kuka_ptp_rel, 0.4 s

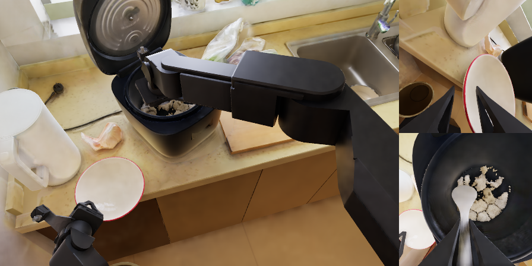R joints -83 -1 95 -50 -97 -36 60, 621 43 187, 28 12 -95, 26 -97 -5, 16. L joints 0 -2 10 106 30 26 -52, 428 286 54, 78 0 -63, 43 -74 53, 41. Camera 113 71 773, 54 -15 -83, -27 -96 0

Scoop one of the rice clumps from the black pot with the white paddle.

R: PTP_REL {A1 0.10, A2 0.16, A3 -0.02, A4 0.00, A5 0.05, A6 0.11, A7 -0.02}
R: GRIP(0.0)
L: GRIP(39.7)
